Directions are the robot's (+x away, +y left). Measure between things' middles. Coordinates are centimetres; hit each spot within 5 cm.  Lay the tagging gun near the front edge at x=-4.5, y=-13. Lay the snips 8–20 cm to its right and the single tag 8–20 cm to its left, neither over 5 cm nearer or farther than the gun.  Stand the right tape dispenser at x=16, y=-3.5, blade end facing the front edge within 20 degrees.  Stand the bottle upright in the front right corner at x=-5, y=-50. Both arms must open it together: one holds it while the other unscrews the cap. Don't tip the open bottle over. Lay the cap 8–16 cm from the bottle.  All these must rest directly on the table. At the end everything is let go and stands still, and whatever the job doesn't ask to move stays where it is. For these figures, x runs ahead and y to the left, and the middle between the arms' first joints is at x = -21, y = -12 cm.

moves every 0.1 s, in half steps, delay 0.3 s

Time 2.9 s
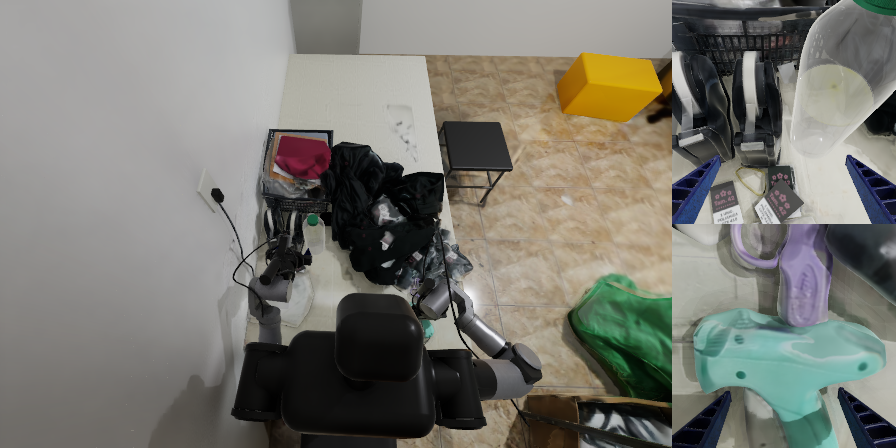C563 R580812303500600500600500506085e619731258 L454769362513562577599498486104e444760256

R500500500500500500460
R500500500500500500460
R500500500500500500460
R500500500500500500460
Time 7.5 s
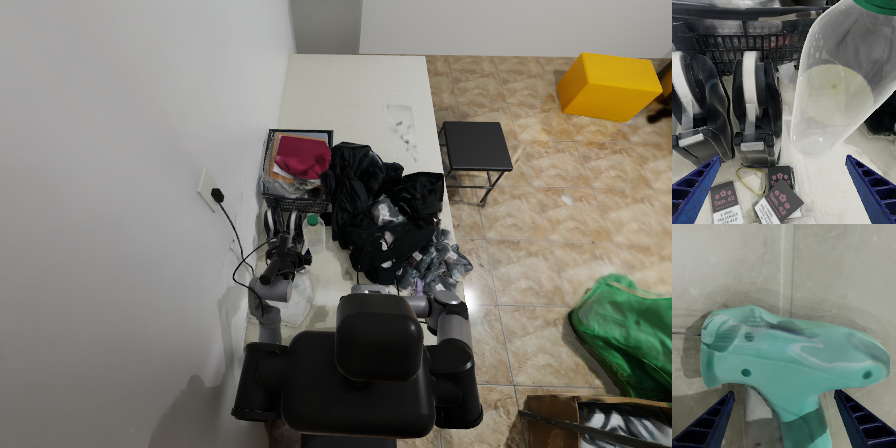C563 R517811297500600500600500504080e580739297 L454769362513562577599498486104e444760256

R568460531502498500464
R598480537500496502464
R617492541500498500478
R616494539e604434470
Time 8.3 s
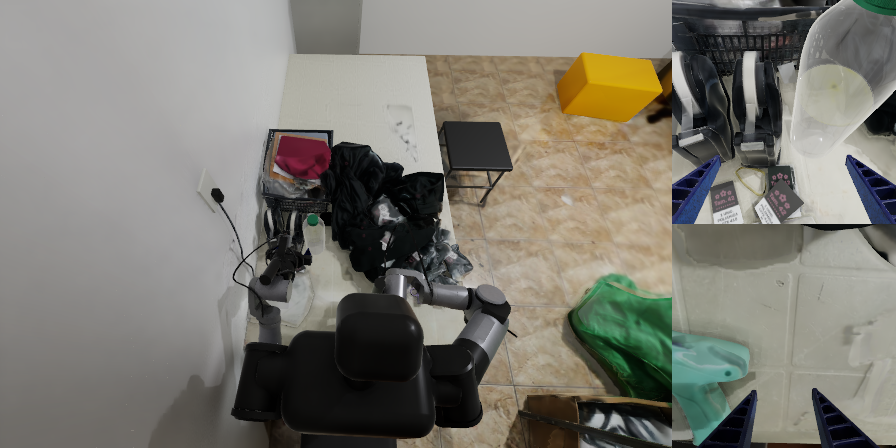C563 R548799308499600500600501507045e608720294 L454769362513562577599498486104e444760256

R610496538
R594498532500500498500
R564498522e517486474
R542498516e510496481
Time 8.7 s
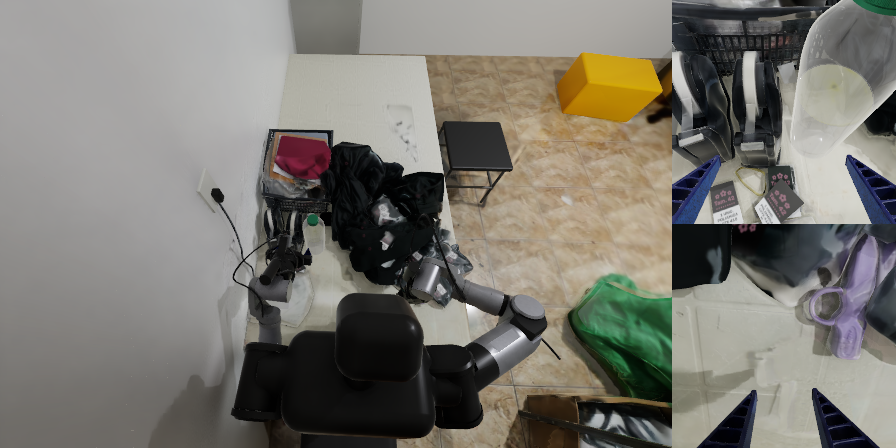C563 R572798316499600500600501509045e621709285 L454769362513562577599498486104e444760256

R519500504
R509500502
hold
hold
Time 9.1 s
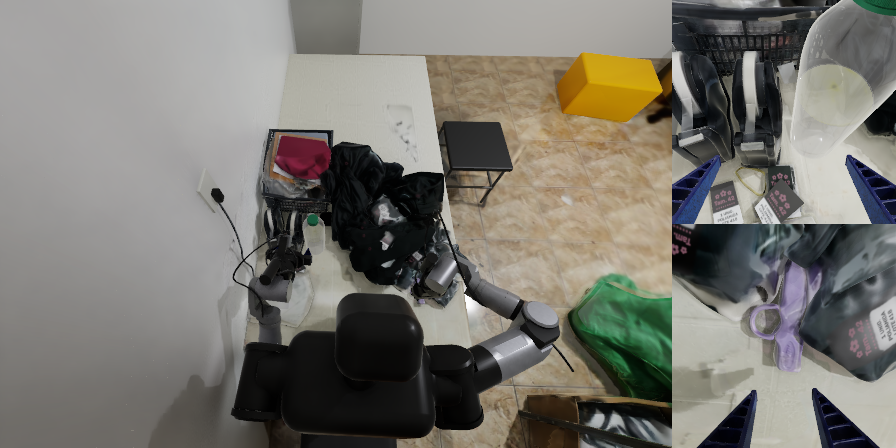C563 R582798320500600500600500509045e624706281 L454769362513562577599498486104e444760256

R500512500500502500500
R500524500500504500500
R500542500500506500500
R502554500
R502550498
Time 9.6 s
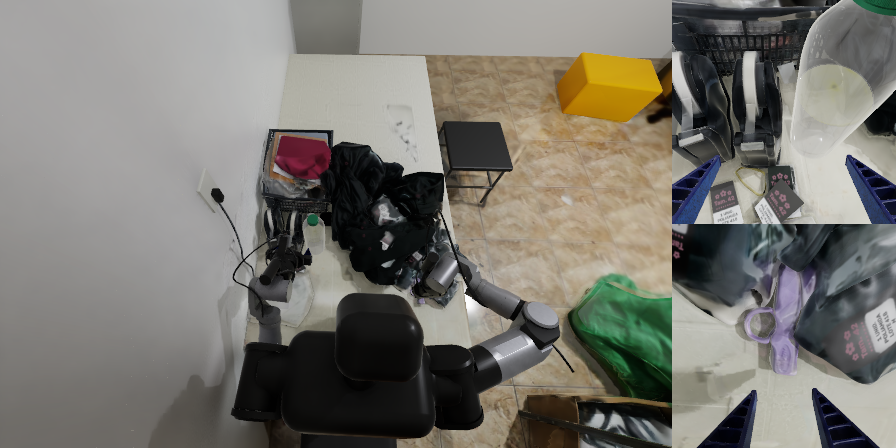C563 R582800320500600500600500508045e624707281 L454769362513562577599498486104e444760256

R502540498
R502528498
R501518496
R502510498
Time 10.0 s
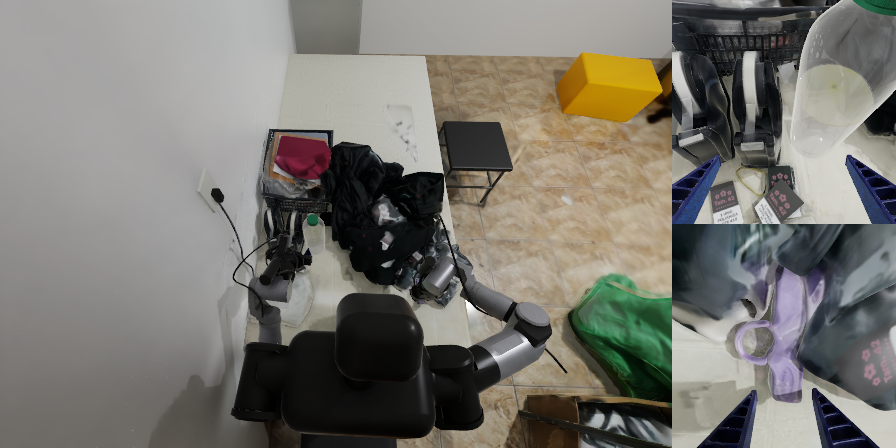C563 R582809321500600500600500506045e622712282 L454769362513562577599498486104e444760256

R502504500
R502502500500502500460
R502502500500502500460
R502502500500500500470
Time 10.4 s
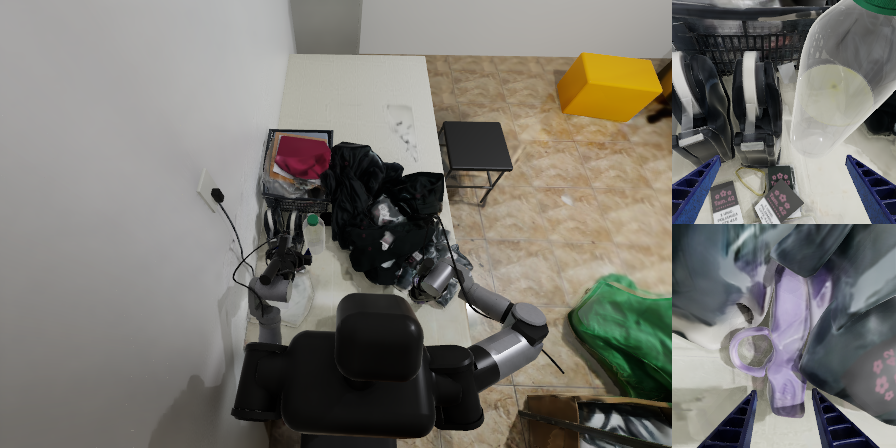C563 R582811320500600500600500506045e621713282 L454769362513562577599498486104e444760256

R502502500500500500474
R502500500500500500474
R502500500500500500474
R500498492
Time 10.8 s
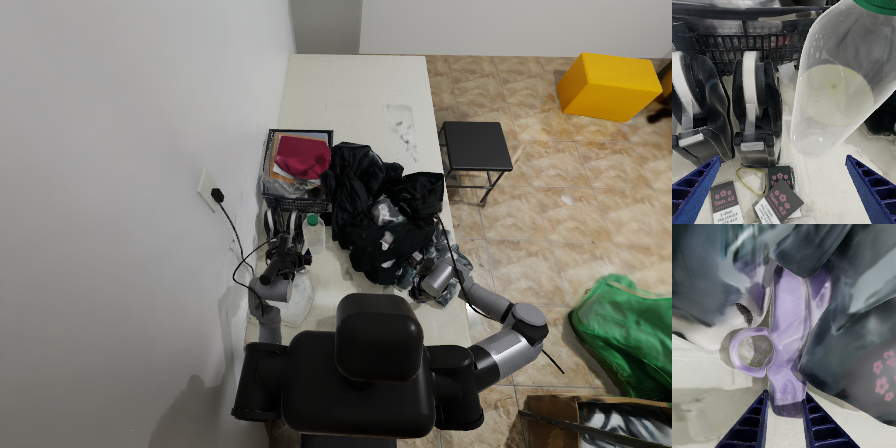C563 R582812320500600500600500506027e622713281 L454769362513562577599498486104e444760256

R501496485
R499486476
R495476468
R486462464
R482450461
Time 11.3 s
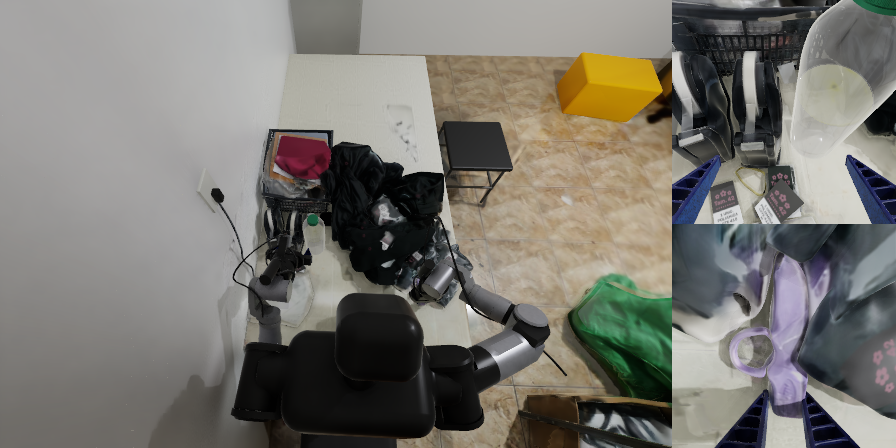C563 R582811317500600500600500505027e623712280 L454769362513562577599498486104e444760256

R485468479
R494490493e501504494
hold
hold
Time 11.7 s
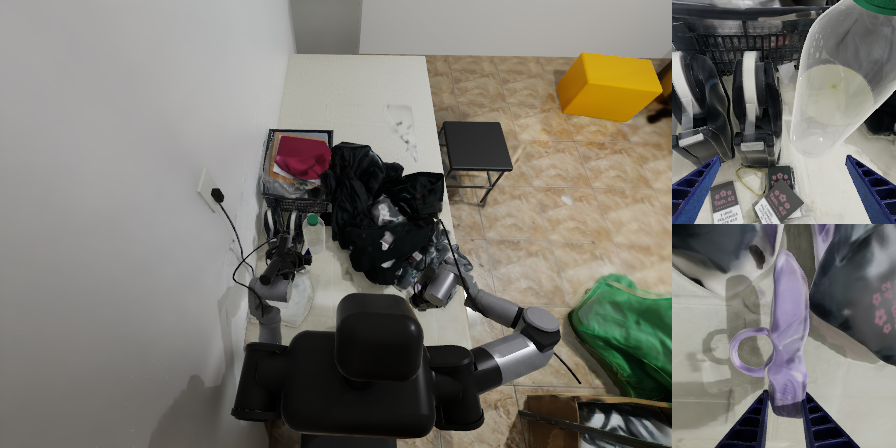C563 R580803311500600500600500506027e625708277 L454769362513562577599498486104e444760256

hold
hold
hold
hold
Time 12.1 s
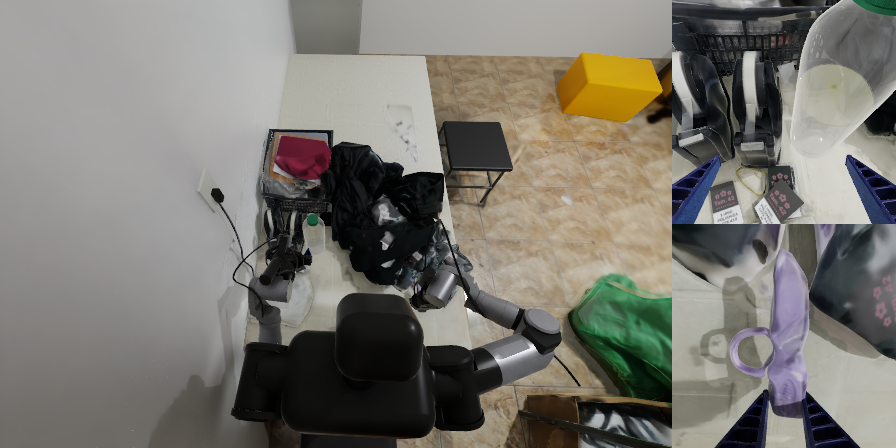C563 R580803310500600500600500506027e625709277 L454769362513562577599498486104e444760256

R486500491
R471500477500502500490
R448502454498504500490
R432506437
R422506428498502502490
R422504428498504502490
R427506431498504500490
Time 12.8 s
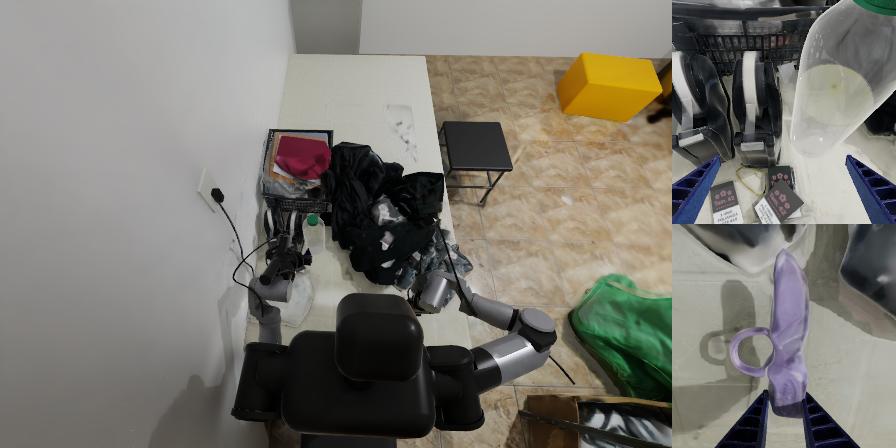C563 R570803303500600501600500503027e623714278 L454769362513562577599498486104e444760256

R429508435
R447514450498500500490
R464520463
R485528479
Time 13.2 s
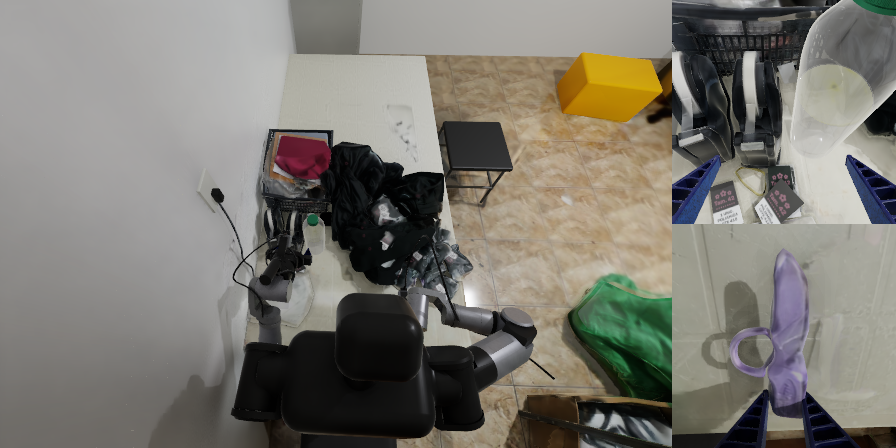C563 R555805290500600501600500499027e617724279 L454769362513562577599498486104e444760256

R498532490
R504524497
R501516496
R499508496
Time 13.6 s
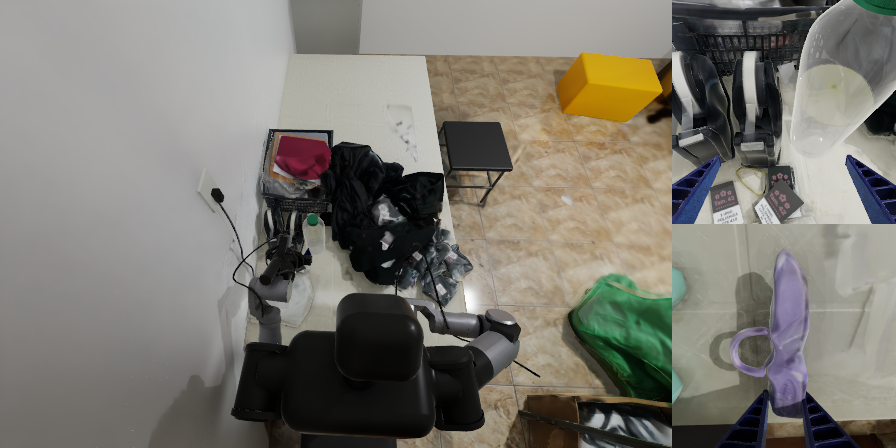C563 R550810286500600500600500500027e612731279 L454769362513562577599498486104e444760256

R500504498
hold
hold
R500500498500502500520 L488512492496496501460
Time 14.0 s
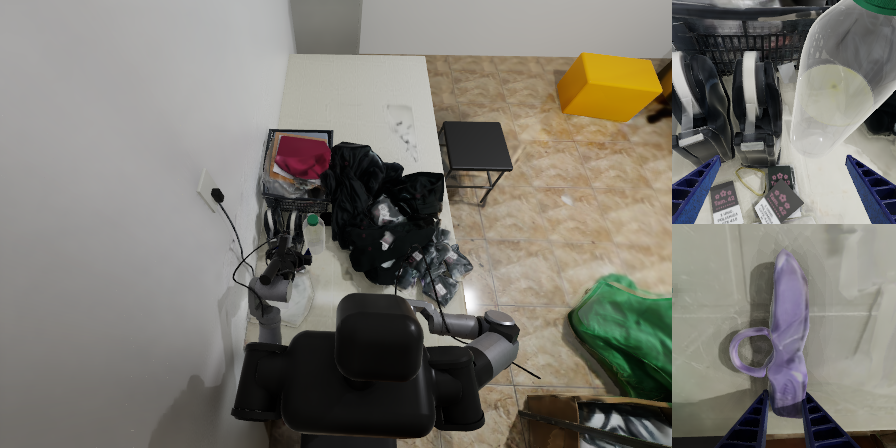C563 R550811285500600500600500500027e612732279 L454769362513562577599498486104e444760256

R500500498500502500520 L478524484492490500460
R500488500500500500516 L459546472486484501461e467494476
R500474502 L449560462482480502480e453492471
R511456516500508500500 L442566457480478504492
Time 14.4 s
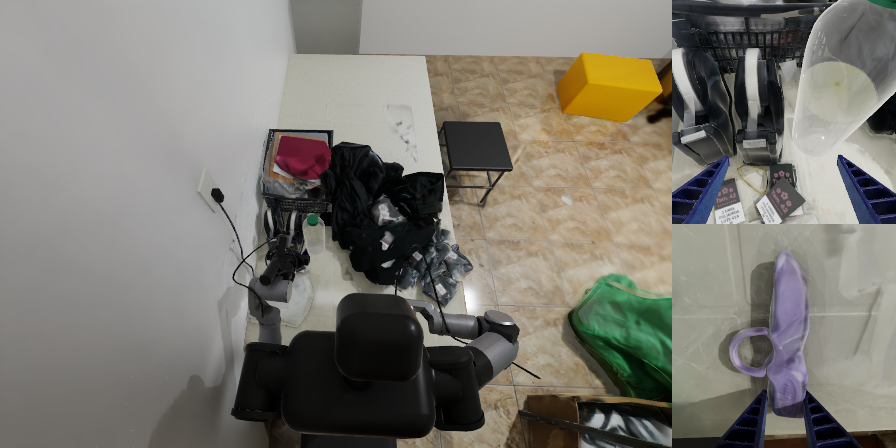C563 R550812285500600500600500499043e612731279 L452771361510564576599498489070e442760255

R524446526502514500500 L446564458480478502500
R551450549504528499515e546430503 L447564460480478500500e468492482
R571456559502540500515e556414486 L447564462480478500500e456488485
R586460572502548500508 L458564474480486502500
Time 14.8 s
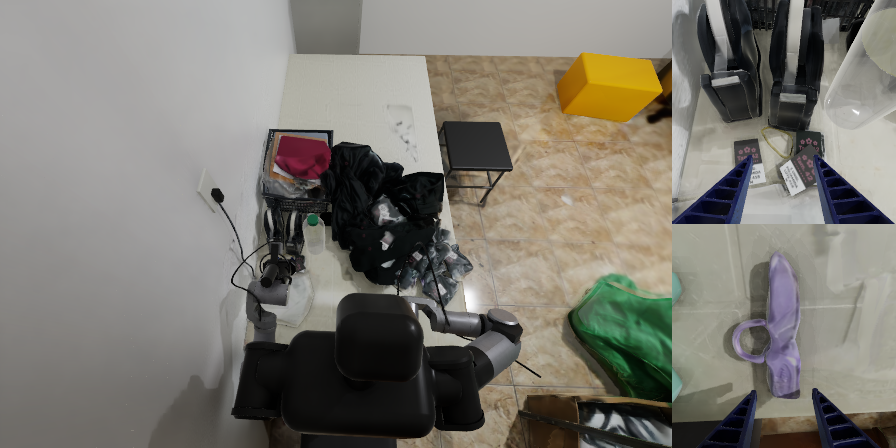C563 R553803288500600499600500491049e617724279 L440786352496575566600498508051e437759250

R586462570502550500500 L472564485482490500500
R588462568502550498500 L484560499484494499500
R584458560502550498500 L491554508485498497500e473492528
R584452550502550498500 L498536511491500498500e470490523
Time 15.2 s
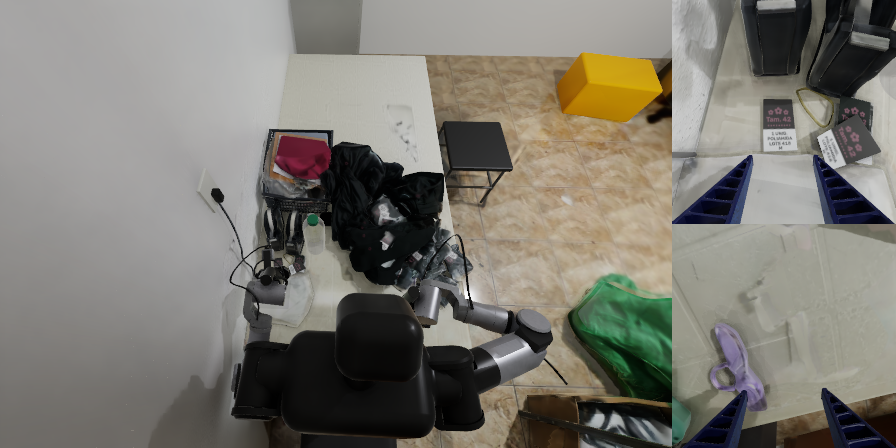C563 R568795300499600500593500463060e625710276 L432797347490582556599500517051e432758250

R582448540502548500500 L495524507494500501500
R579440527502550500500 L503512504
R577434515500550498500e508416460
R575430505500548498500e497400458
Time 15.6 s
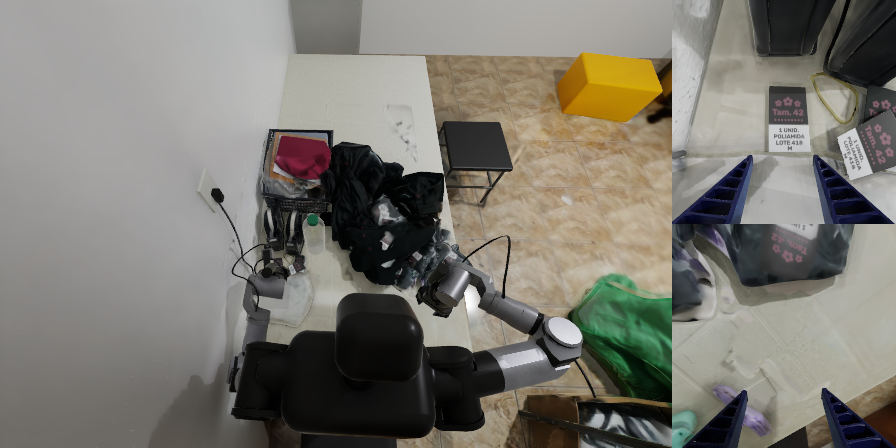C563 R584785310499600500574501433060e630694269 L431806349491587549598500518051e430757253

R573426499502548498500 Le484494499
R575424497502548498500 Le482494500
R573424495500550498500
R576426492499550496500
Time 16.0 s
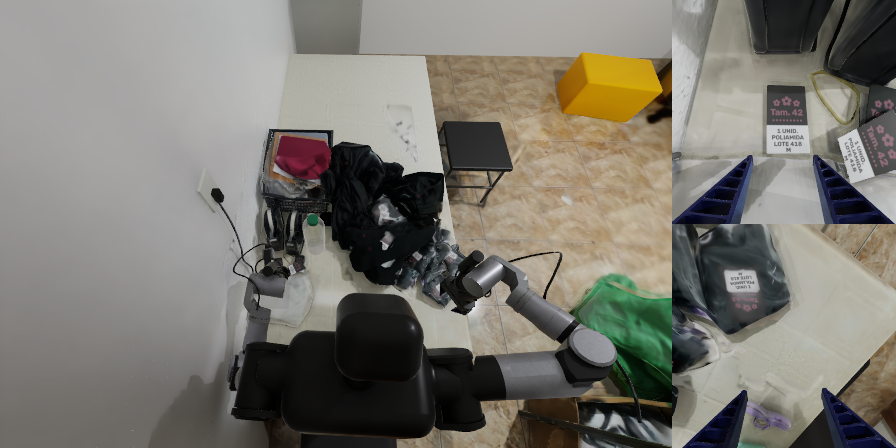C563 R599771311499600500545501411060e629673261 L431806349490587549598500519051e429757254

R574426495500548498500
R574424495500548498500
R574424495502550498500
R564432495502544498500
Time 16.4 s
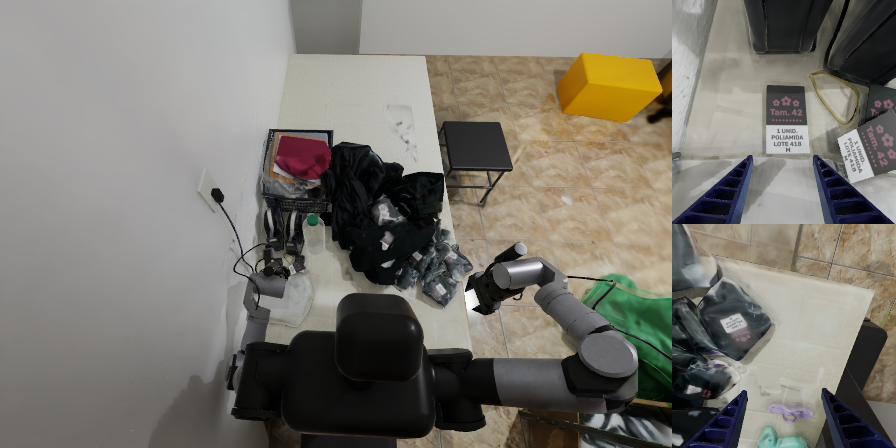C563 R613755310499600500511500401060e621651255 L431806349490587549598501518051e428756254

R556442495500538498500
R536460497500524500500
R524474499500514500500
R510488498500508500500
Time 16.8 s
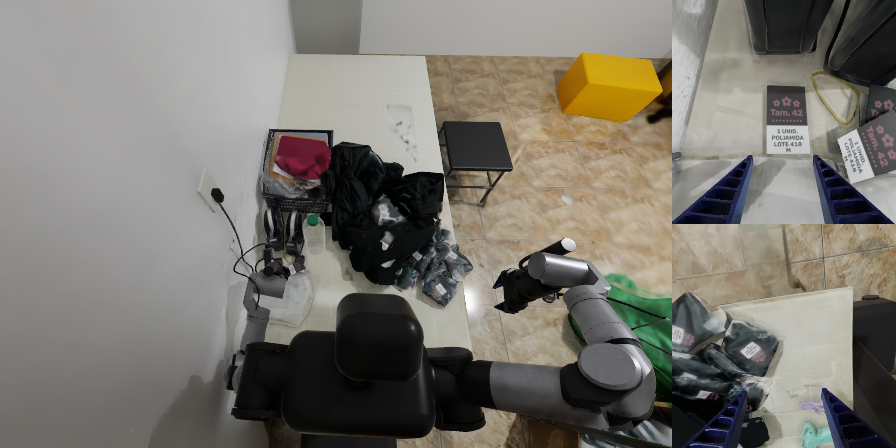C563 R626741309500600500479500402060e616645251 L431806349490587549598500518051e428756254

R504496499
hold
hold
hold
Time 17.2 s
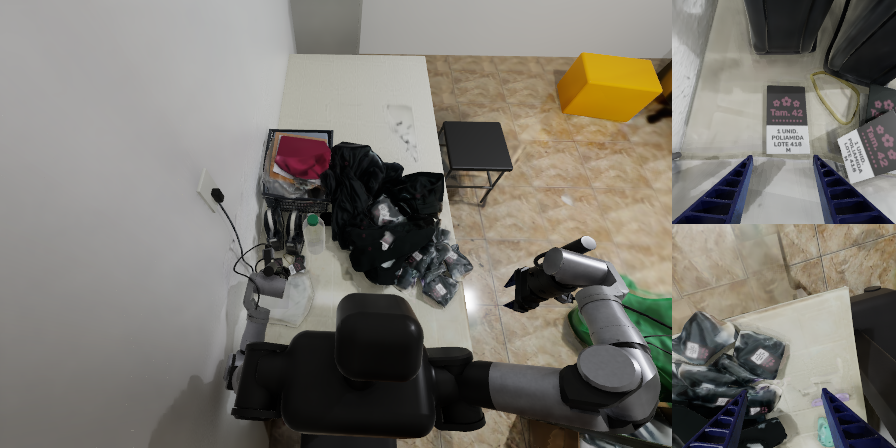C563 R630738308500600500473500404060e615644250 L431806349490587549598500518051e428756254

L500504500
L500508502
L500512502
L502512502
L502512502
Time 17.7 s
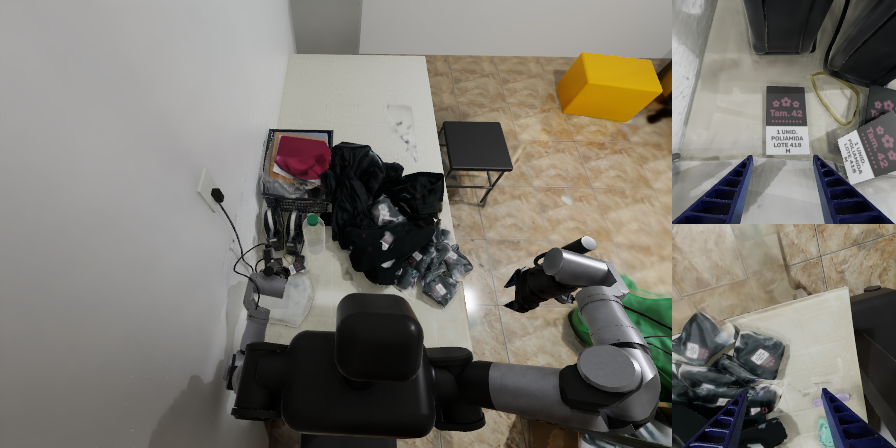C563 R629738308500600500473500404060e615644250 L431807349490587549598500518051e428756254

L502510502
L502510502
L502512502
L500510502
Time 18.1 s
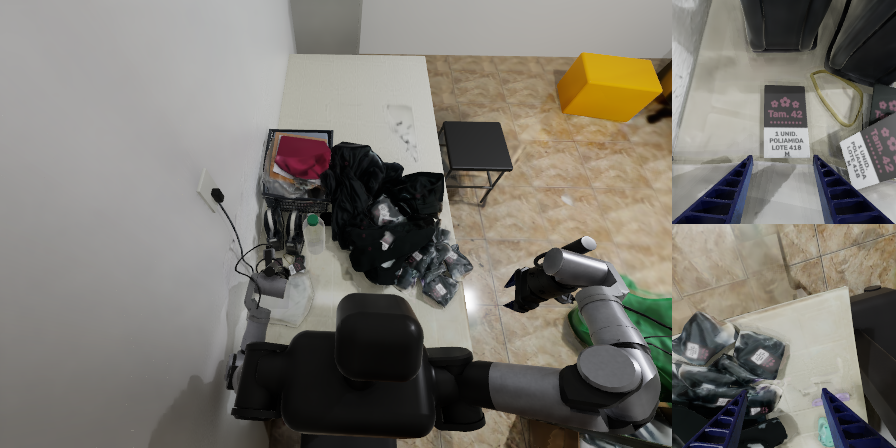C563 R629738308500600500473500404060e615644250 L432809349490587549598500518051e428756254

L500510500
L502510500e492496500
L502510500e492496500
L500510498
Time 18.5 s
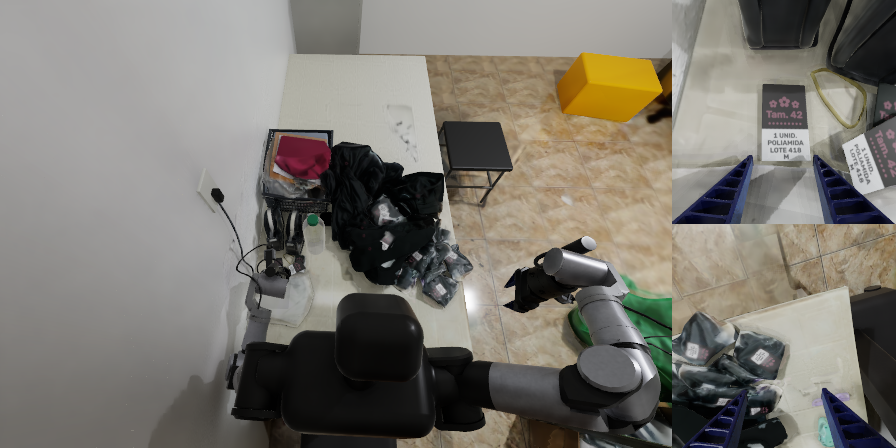C563 R629738308500600500473500404060e615644250 L432811350490587549598500519051e428756254

L500512498
L500512498
L500512498
L500500500500500500500
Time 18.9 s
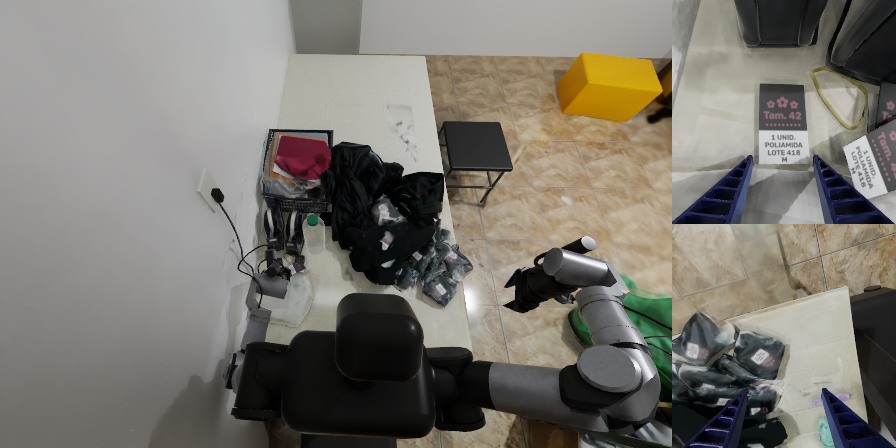C563 R629738308500600500473500404060e615644250 L432812350491586549598500518051e428756254

L500500500
hold
hold
hold
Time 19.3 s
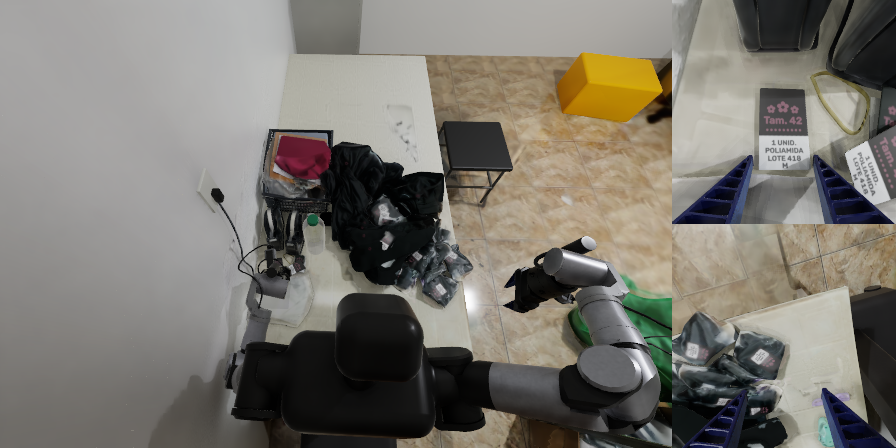C563 R629738308500600500473500404060e615644250 L432812351490586550598500518051e428756254

hold
L500502498500500500479
L500502498500500500479
L500502498500500500489
L500502498500500500491
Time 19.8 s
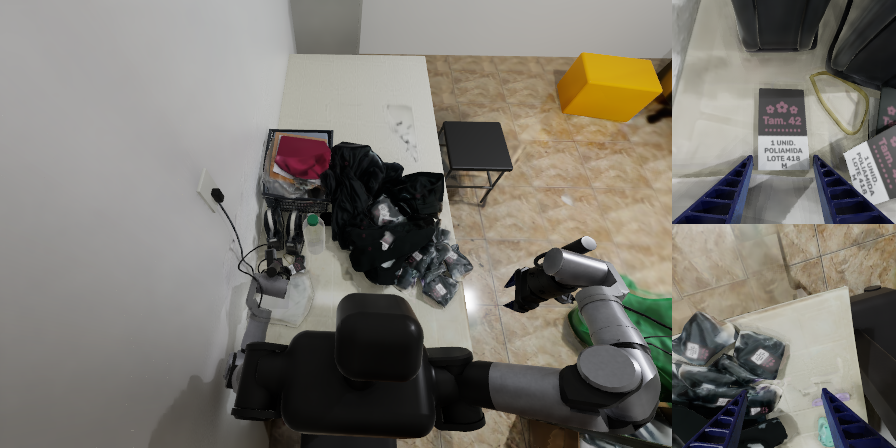C563 R629738308500600500473500404060e615644250 L432812351490586550598500518041e428756255

L500500498500500500491
L500500498500500500491
L502482498504500501490
L504464499506500501490
L507434503513500501490
L506414501517498503490
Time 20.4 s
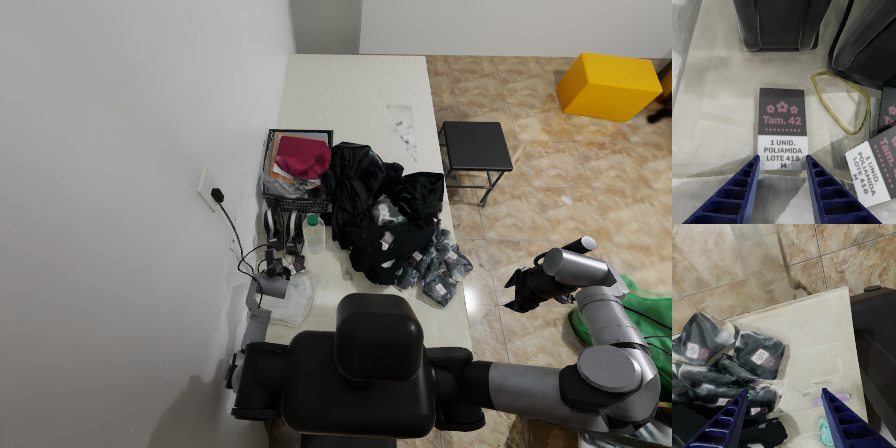C563 R629738308500600500473500404060e615644250 L432812351490586551598501518040e428756254

L506406501517498503490
L508406500517500503490
L503442504511500504490
L500480502
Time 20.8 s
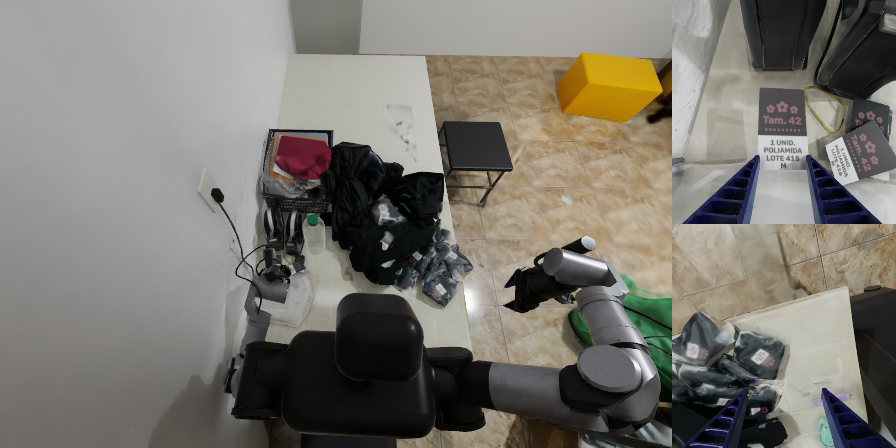C563 R629738308500600500473500404060e615644250 L433797350489581558598500519040e427756251

L500496502
L501496504
L501496504
L501496504
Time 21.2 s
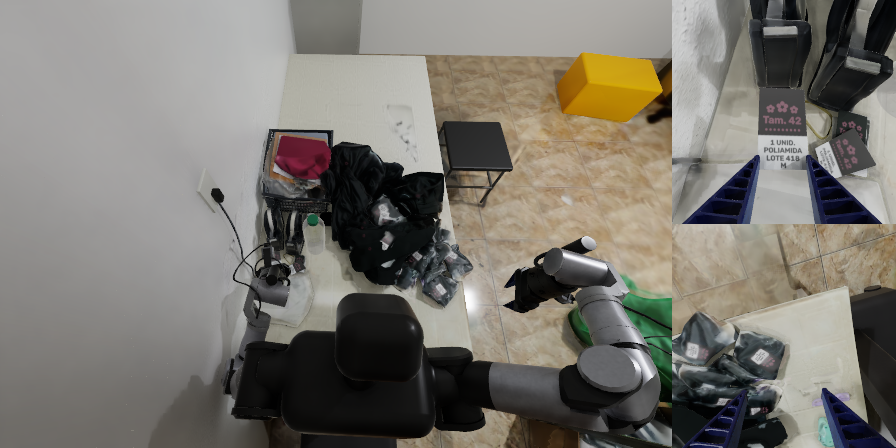C563 R629738308500600500473500404060e615644250 L434790350487578561598501519040e427756251

L500496502
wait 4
L502502498500502500490e499500496
L510508488496510501490e500500490
L519520474493518504490e500500482
L527528462489524504490e501500473
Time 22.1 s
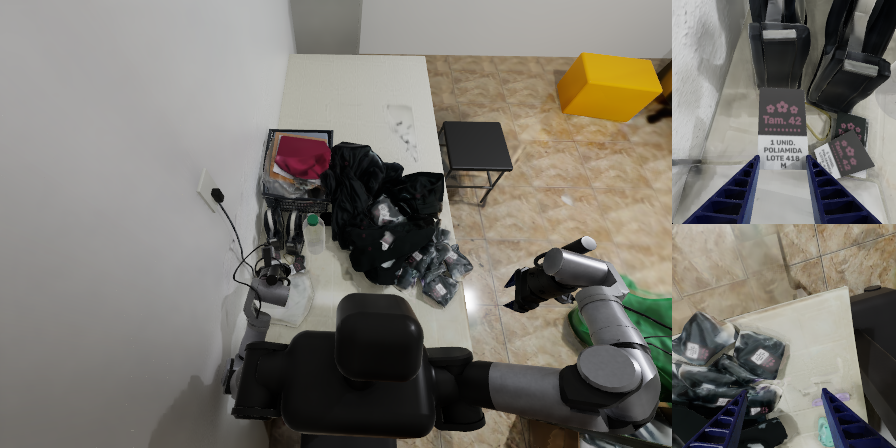C563 R629738308500600500473500404060e615644250 L434789350488578562598501519040e427756250

L540534449487534505490e503498467
L547536439485540505490e504498460
L551538430485544505490e505496456
L556534425486546503490e506494452
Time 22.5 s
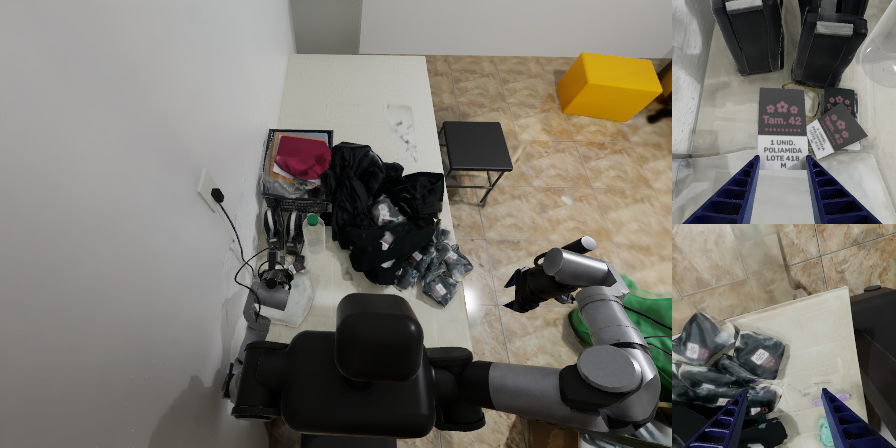C563 R629738308500600500473500404060e615644250 L440794343496582558600505499040e427755245

L561532418486550501490e508492449
L562528416488552500490e508490449
L560522416492550500490e510488449
L561516418493548497490e510486449
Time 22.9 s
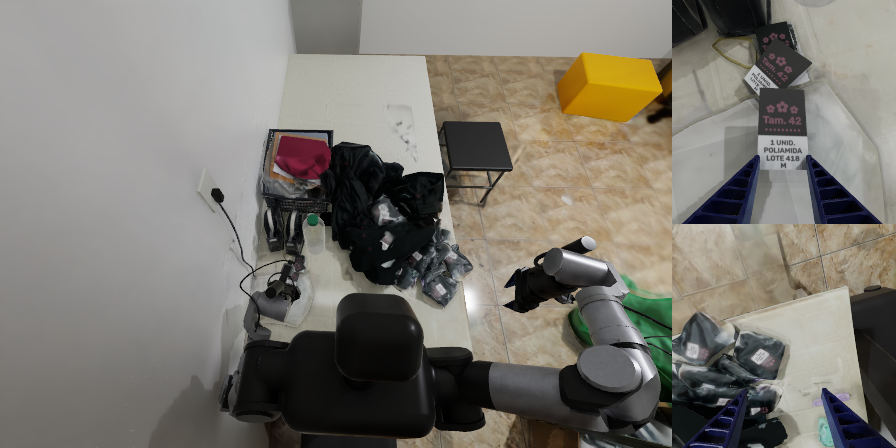C563 R629738308500600500473500404060e615644250 L452801328513587547593506463040e428754236

L559510420495546495490e509486453
L556504425497544495490e509484455
L549500433499538494490e510484459
L543498442500532492490e509486465
